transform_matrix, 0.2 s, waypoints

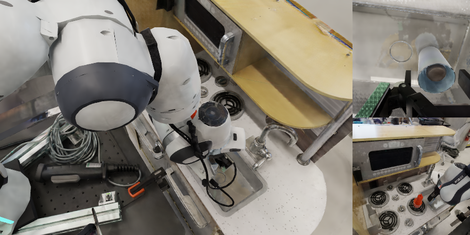R 568 -98 -5, 14 3 -99, -18 98 0, 67. Camera 266 -373 883, 26 46 -85, 87 -50 0
matrix: -0.973 -0.184 0.139 0.568 -0.182 0.983 0.028 -0.098 -0.141 0.002 -0.990 -0.005; gripper: 0.067

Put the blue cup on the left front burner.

matrix: -0.973 -0.186 0.137 0.568 -0.184 0.983 0.026 -0.098 -0.140 0.000 -0.990 -0.005; gripper: 0.068
